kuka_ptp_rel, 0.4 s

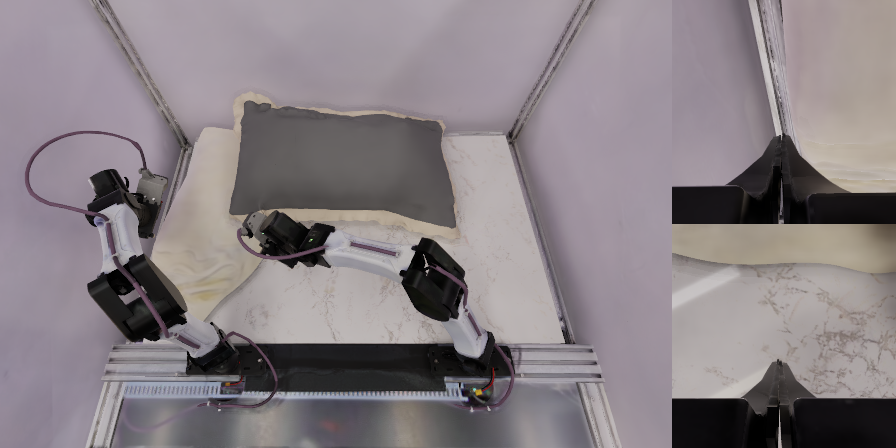R joints 63 121 98 -26 5 -6, 255 169 109, 36 56 -74, 90 -42 13, 0. L joints 34 91 76 -46 3 46, 302 525 152, 42 21 -88, -16 -94 -29, 0. Camera -141 -14 977, 49 4 -87, 1 -100 -4

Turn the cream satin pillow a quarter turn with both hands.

R: PTP_REL {A1 0.98, A2 8.39, A3 12.63, A4 -7.15, A5 -1.45, A6 -2.22}
L: PTP_REL {A1 0.85, A2 3.35, A3 1.22, A4 0.67, A5 -2.04, A6 2.11}
